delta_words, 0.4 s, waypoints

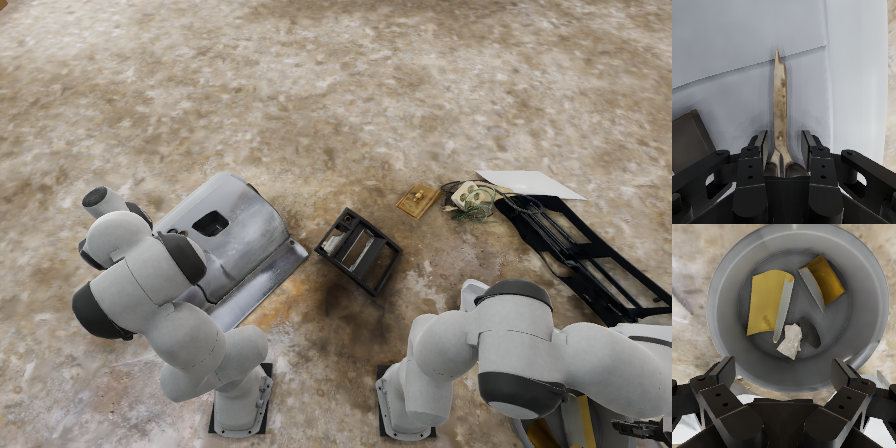R 743 959 41, 0 98 19, -100 0 1, 85. L -589 1059 578, 7 99 10, -77 -2 64, 31. Camera 1246, 2 84 54, 100 -2 0

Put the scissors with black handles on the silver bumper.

R right 0 close 1 L left 1 up 31 tipaway 0 open 2
